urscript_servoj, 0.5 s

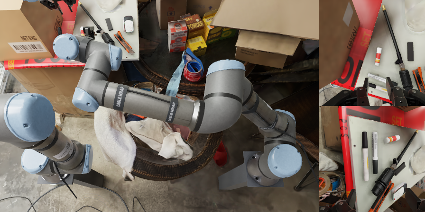R joints -11 -136 -36 -89 52 -14, 448 273 347, 62 0 -78, 78 0 62, 88. L joints -88 -93 -76 -93 93 -18, 550 379 448, 16 6 -99, 34 -94 0, 35. Camera -170 -14 1137, 40 2 -92, 1 -100 -1
servoj([-0.1907, -2.3709, -0.6369, -1.5541, 0.9126, -0.2481]) # right
rq_move(0) # right
servoj([-1.5353, -1.6195, -1.3190, -1.6153, 1.6212, -0.3104]) # left
rq_move(152) # left

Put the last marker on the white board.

servoj([-0.1764, -2.2679, -0.7652, -1.5410, 0.9101, -0.2305]) # right
rq_move(154) # left
